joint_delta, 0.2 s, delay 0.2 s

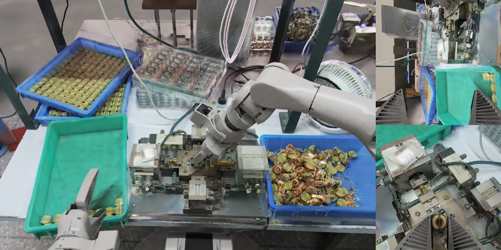R joints 0 -39 -87 -100 87 -65 -2, 541 5 131, 21 37 -91, 86 -50 -1, 26. L joints 154 -18 -13 -164 81 -21 -25, 361 258 211, 93 0 -36, -36 -3 -93, 119. Camera -39 -3 911, 67 4 -74, 4 -100 -2

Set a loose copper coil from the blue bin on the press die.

R500495499495496504499526
